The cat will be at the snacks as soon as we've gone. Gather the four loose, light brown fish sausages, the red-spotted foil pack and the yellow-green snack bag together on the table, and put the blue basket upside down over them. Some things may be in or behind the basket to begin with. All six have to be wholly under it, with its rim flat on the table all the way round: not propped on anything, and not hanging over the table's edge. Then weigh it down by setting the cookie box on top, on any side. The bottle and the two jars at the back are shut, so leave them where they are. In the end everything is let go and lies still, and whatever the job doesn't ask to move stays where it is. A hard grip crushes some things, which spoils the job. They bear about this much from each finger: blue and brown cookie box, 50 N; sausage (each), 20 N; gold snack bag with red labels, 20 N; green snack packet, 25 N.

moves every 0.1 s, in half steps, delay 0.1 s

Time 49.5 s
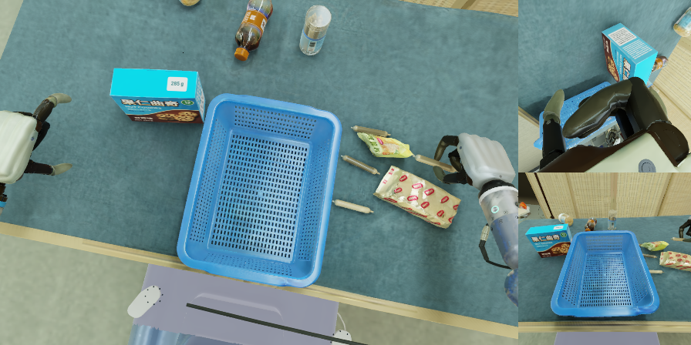C577 R595676293436576511518500598010e606584203 L421653300560572534514449585106e377585226

R558540517498510498494
R533524510e492522510
R515534513498508498494
R515552525497512496494
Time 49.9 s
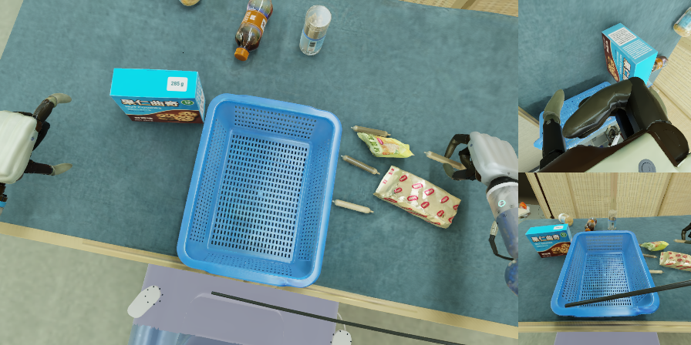C577 R603682296437576515524501597010e604591204 L421653300560572534514449585106e377585226

R515554525496512501494
R502550522496510501494
R492550522496510499494
R488536513498506500494
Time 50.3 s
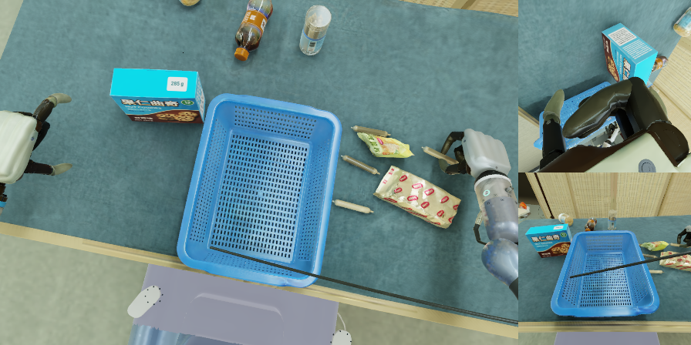C577 R606693301440578518532503595010e599599210 L421653300560572534514449585106e377585226

R495518503
R502508500500500500516
R502504500500500500516
R502500500500500500518
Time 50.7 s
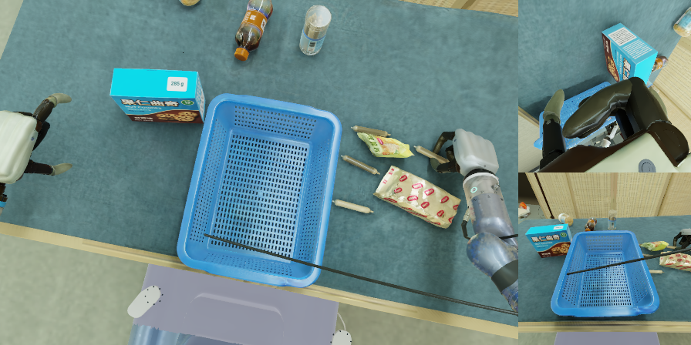C577 R605696302440577518533503594013e595603212 L421653300560572534514449585106e377585226

R500496498500500500510
R500484498500500500506
R502474500
R504452501
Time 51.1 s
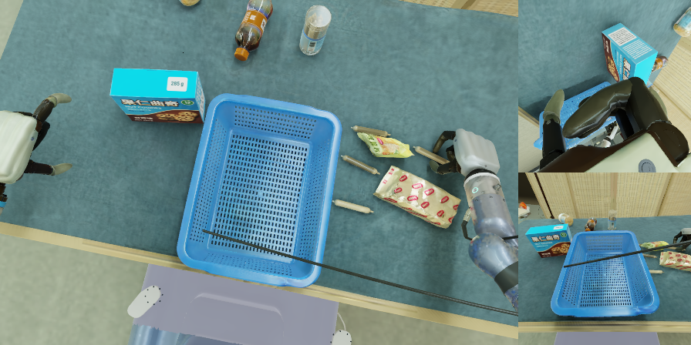C577 R604694302440578518533504594022e597600212 L421653300560572534514449585106e377585226

R502436502
R505458503
R502488502
R497504496
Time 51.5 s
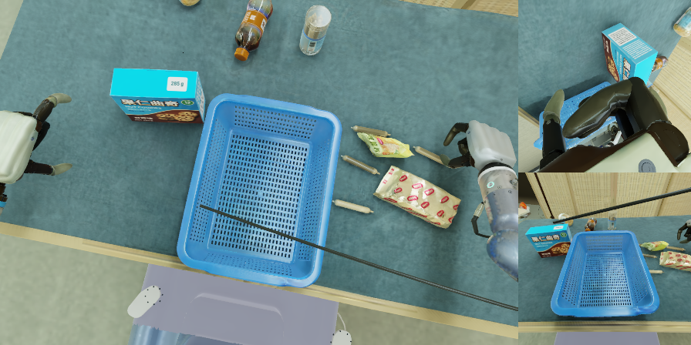C577 R605685303440577519533503594022e600592213 L421653300560572534514449585106e377585226

hold
hold
R500486498502492498500
R500470498503486495500
R495454497506478491500
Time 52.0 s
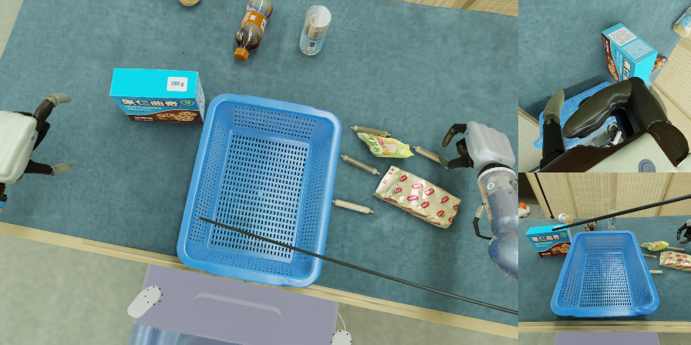C577 R604684302440578517530502595022e601591211 L421653300560572534514449585106e377585226

R487448495510472488500
R475454489510466488506
R466460484511464485506
R455470480511464484507
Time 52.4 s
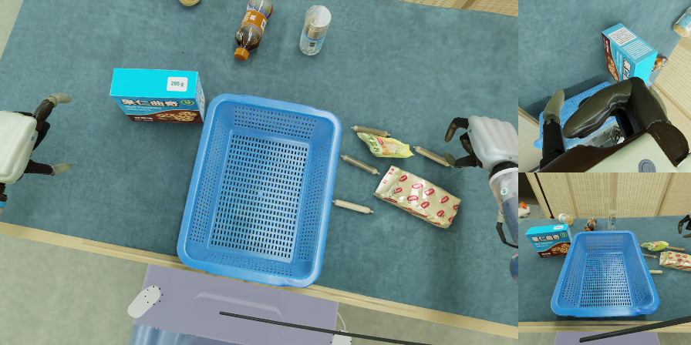C577 R600674301442581510510494599024e605588204 L421653300560572534514449585106e377585226

R449474480511464485506
R447480478511464485507
R444486475511464484506
R438490474511464485508
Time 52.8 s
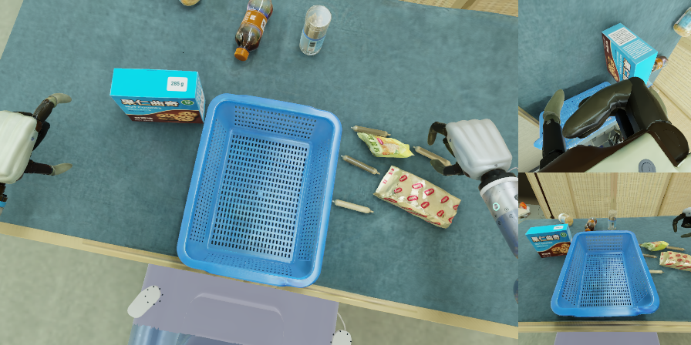C577 R589669296449586503483487598029e607586200 L421653300560572534514449585106e377585226

R436490476512466487507
R434492475512466487508
R432492475512464487507
R460496486507478493505
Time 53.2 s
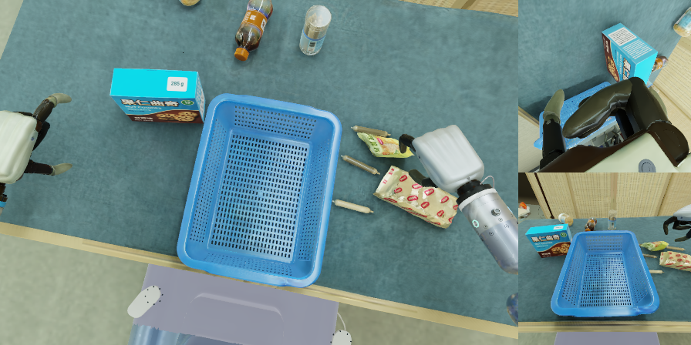C577 R575667291457590498458482589036e607585199 L421653300560572534514449585106e377585226

R460496486507478493507
R445494478510470490507
R458494486507480493505
R460496486507480493507
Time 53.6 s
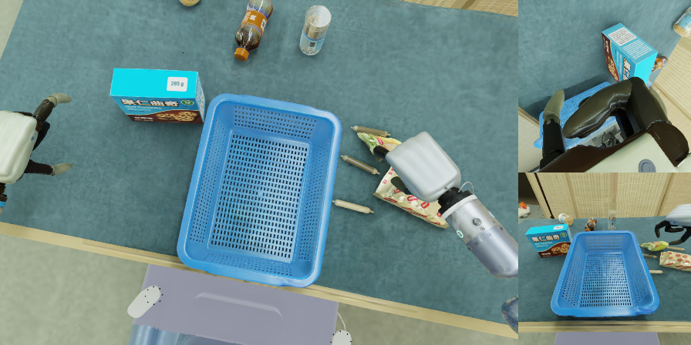C577 R566667287463593496442480579040e607584201 L421653300560572534514449585106e377585226

R447496480510472490507
R456494484507478493505
R456496484507478493507
R445496478510470490506
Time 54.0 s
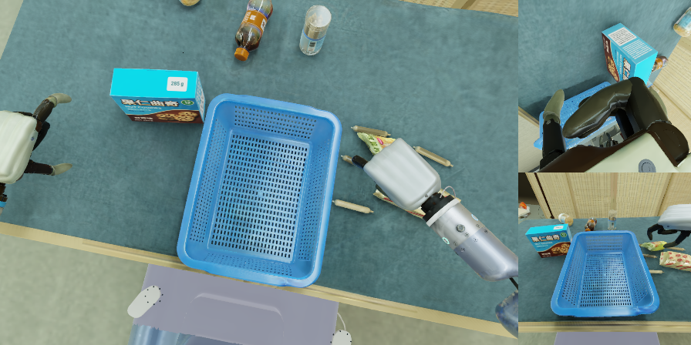C577 R557666284470595496429480568044e606583203 L421653300560572534514449585106e377585226

R456496482507478495500
R458496484505480493507
R449496482506476491507
R454494483507478493505
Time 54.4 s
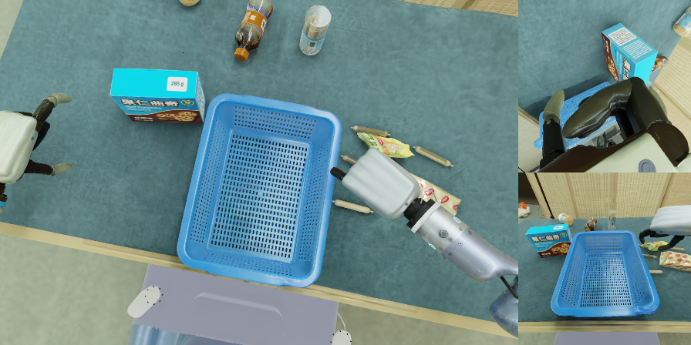C577 R547665281476597496418482554049e605582206 L421653300560572534514449585106e377585226

R467498486507482493507
R469500488507482493506
R469500490505482495505
R474500491503486495500
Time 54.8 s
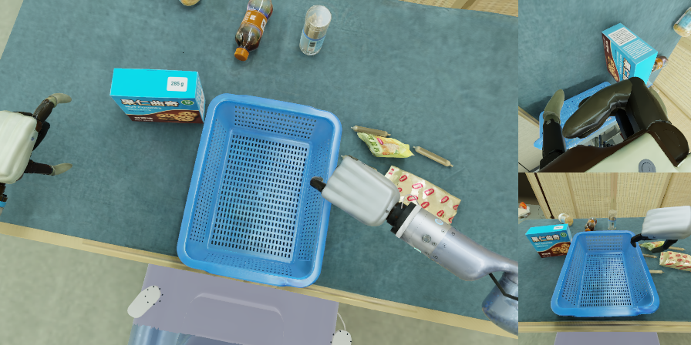C577 R540665278481598498410484541053e604581209 L421653300560572534514449585106e377585226

R482498493504490497500
R486502493505486495500
R489506496505484493500
R489508496505484495500
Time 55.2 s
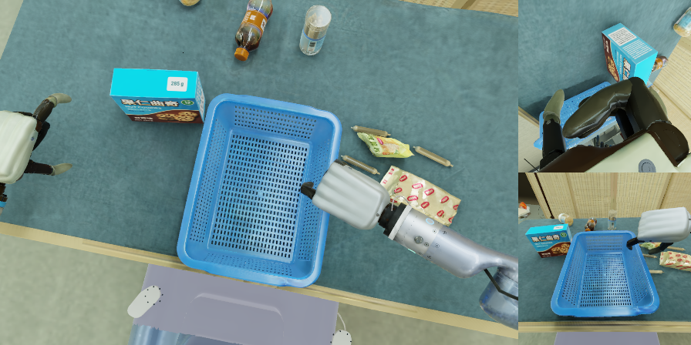C577 R536665277485599499406486532053e602581211 L421653300560572534514449585106e377585226

R491506496505486495500
R493508495503484495500
R496508499505482495500
R498506498504490497500
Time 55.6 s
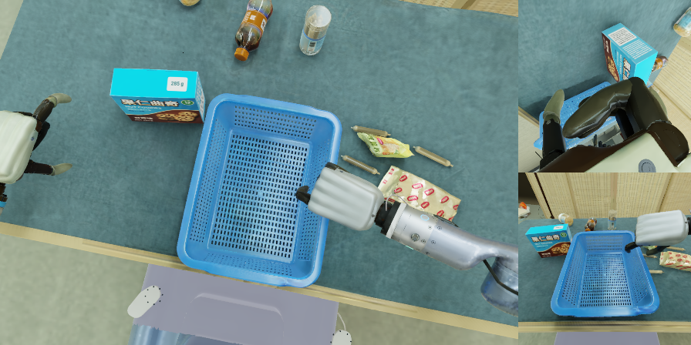C577 R535666276489599501403489521053e600581215 L421653300560572534514449585106e377585226

R498502498
hold
hold
hold
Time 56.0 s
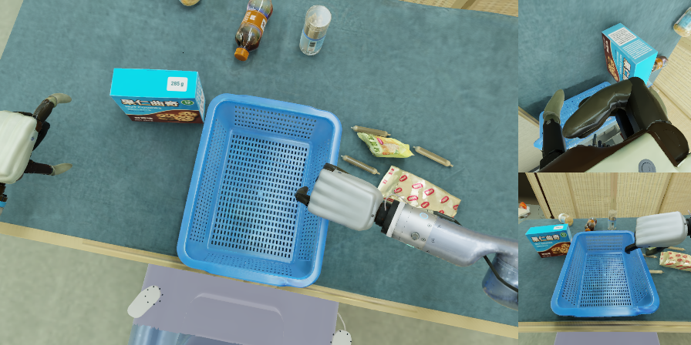C577 R535667276489599502402489518053e599582216 L421653300560572534514449585106e377585226

hold
R500522498
R502546498
R501554496
R501548496
R499526496500500500460
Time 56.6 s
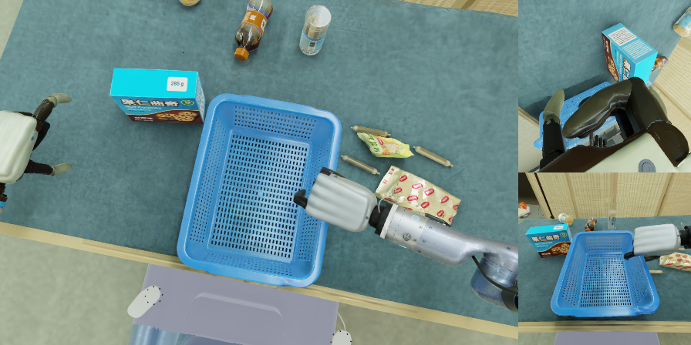C577 R535675276489599502402489518053e598588217 L421653300560572534514449585106e377585226

R502508498500500500460
R500500502500500500469
R500500502500500500486
hold
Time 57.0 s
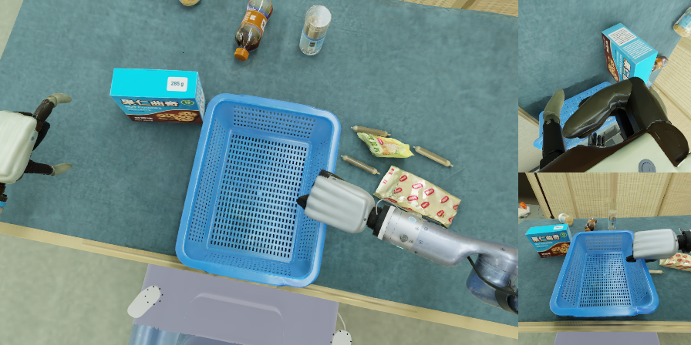C577 R535677276489599502402489518007e597590217 L421653300560572534514449585106e377585226

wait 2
R502484500
R502466500499500496498
R502444502501500494498
R505430503501500494500
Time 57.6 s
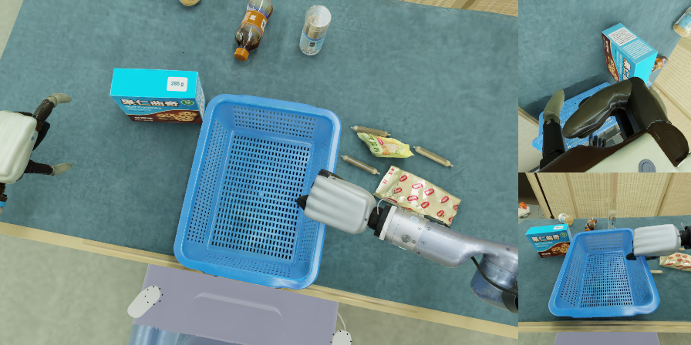C577 R534672275490599501402490518004e598585217 L421653300560572534514449585106e377585226

R507416507500502488500
R499402506499502486500
R499396506498500480500
R501398506497500476500
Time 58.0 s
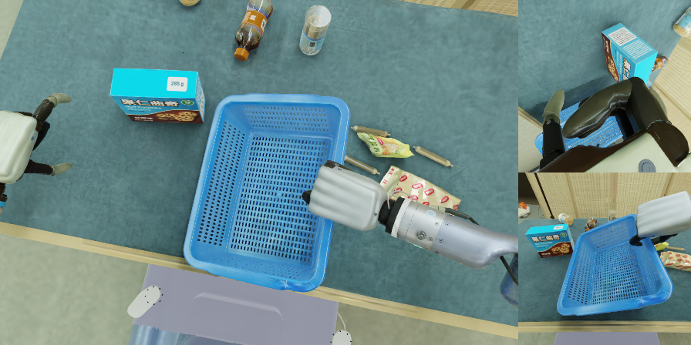C577 R536656275501600499402501518003e599566215 L421653300560572534514449585106e377585226

R500438508499500486500
R499480504
hold
R498494500
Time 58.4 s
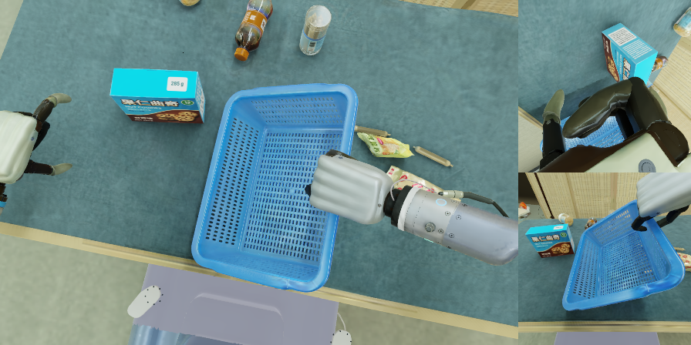C577 R536646276510600498402510518003e595552214 L421653300560572534514449585106e377585226

R498494500
R496494501
R496496501
hold
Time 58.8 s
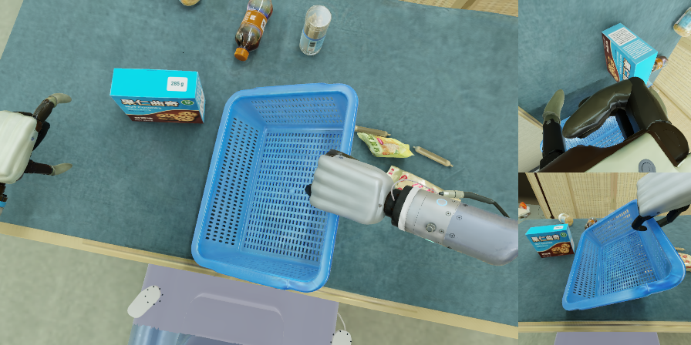C577 R536646276509600498402509518003e594551214 L421653300560572534514449585106e377585226

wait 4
R502480502499496494500 L500500500500500500496
R507460505499492486500
R512442510500486478500
R518434509499484474500
R514448509502486479500
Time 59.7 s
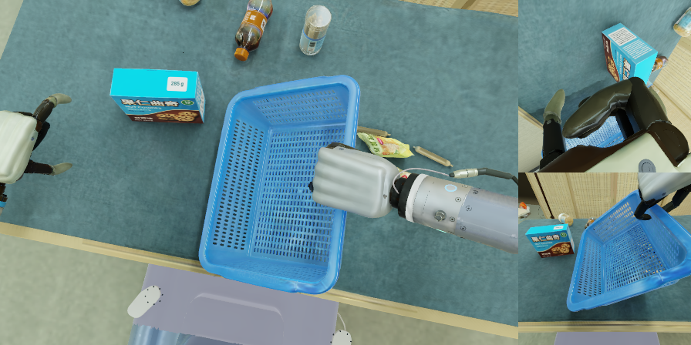C577 R537636277519598496403519512003e588542213 L421653300560572534514449585105e377585226

R518452509502482477500
R527444511500478471500
R519458513504484481500
R520468510502482481500
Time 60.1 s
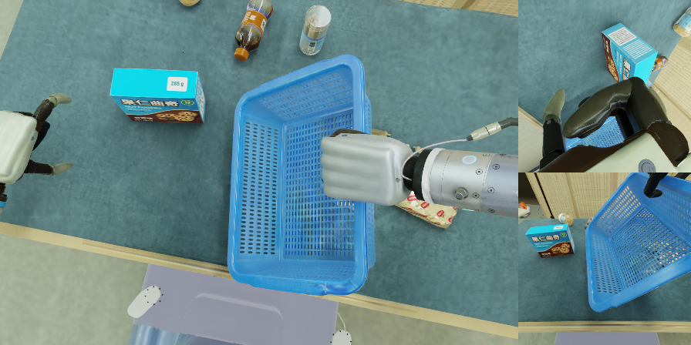C577 R540625279534594500406534501003e580533212 L421653300560572534514449585104e377585226

R531462512501476473500
R533456520504472471500
R536466515504472471500
R538478517506472470500e458490517
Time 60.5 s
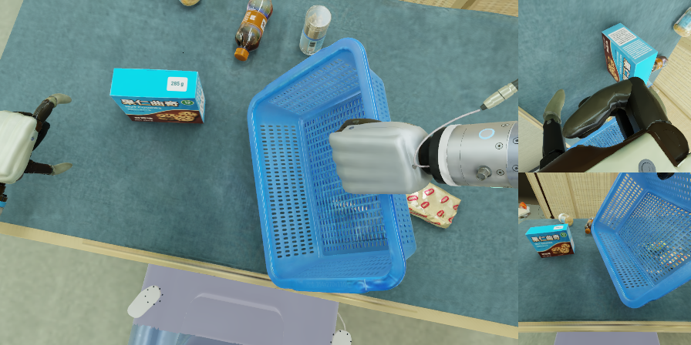C577 R545617281549587509415550486003e574530214 L421653300560572534514449585104e377585226

R541484520506472470500e455490517
R541486520507476472500
R541488522511474471500
R546490524513474473500
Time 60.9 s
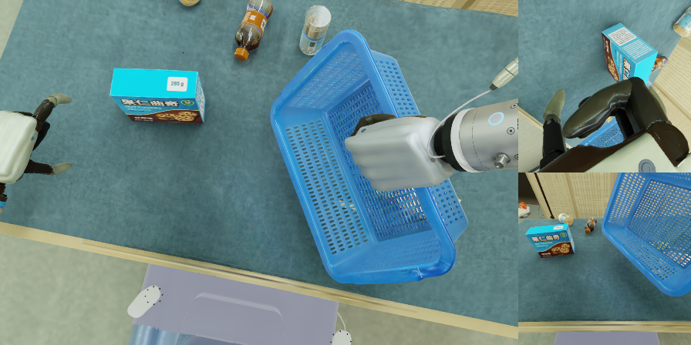C577 R553613285562574525431567473003e567529217 L421653300560572534514449585104e377585226

R547490523513474473500
R547488523513476473500e473488497
R546484525515476474500e471486496
R546484525518476476500
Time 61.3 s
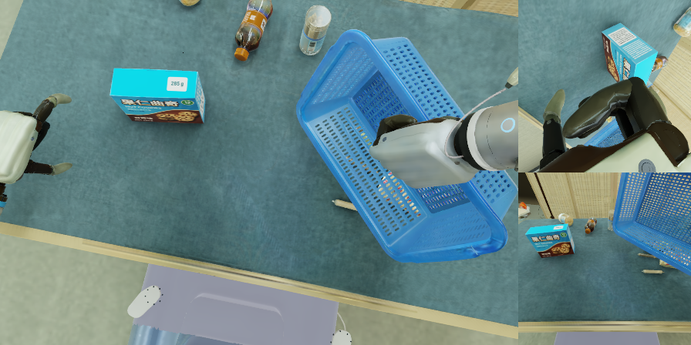C577 R561610290568559545451581468003e564527216 L421653300560572534514449585104e377585226

R548486525520476476500
R550488525520476476500
R546488525520476478500
R546492524522476479500 L515500515494498501500
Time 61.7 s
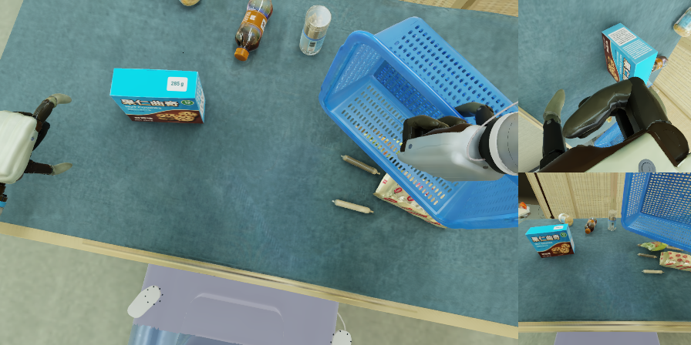C577 R569608294565541564471591471003e563525213 L421653300560572534514449585104e377585227

R546494524525476481500 L533500530486496503500
R541498520523478483500 L551496543482496504500
R538500519522480485500 L556496546478494504500
R531502514516486489500 L548494537482496502500
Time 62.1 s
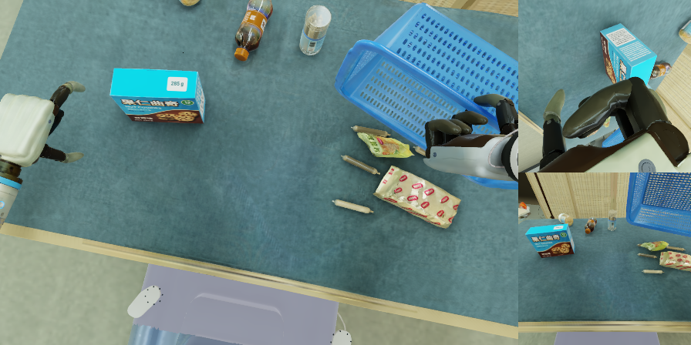C577 R576608298554522581487597482003e564523209 L427654306556578529512458590104e379581232

R529506514516488491500e504500497 L548494537482496502500
R526510515518484490500e508502498 L551498543480494504500
R531510512518488490500 L558494545480496502500
R527514513520486490500 L558496545480496502500
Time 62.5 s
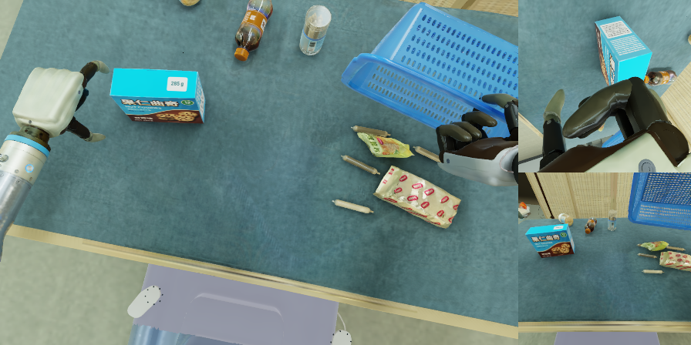C577 R580610300544509589496600492003e568524208 L436654315553583520510471595104e385574242

R525518513521486492500 L557496548478494504500
R527518511519488494500 L558496543480496502500
R524522509517488494500e538524505 L549498539482496502495
R522526508515490495500e536526505 L537504533484496503495
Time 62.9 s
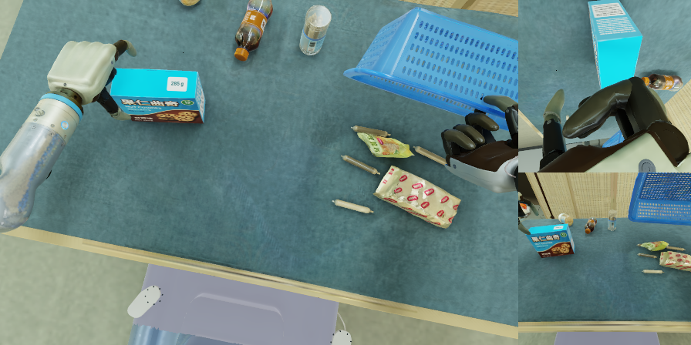C577 R583614302531495595501600505003e576527207 L447654323550586509506486599103e396567253

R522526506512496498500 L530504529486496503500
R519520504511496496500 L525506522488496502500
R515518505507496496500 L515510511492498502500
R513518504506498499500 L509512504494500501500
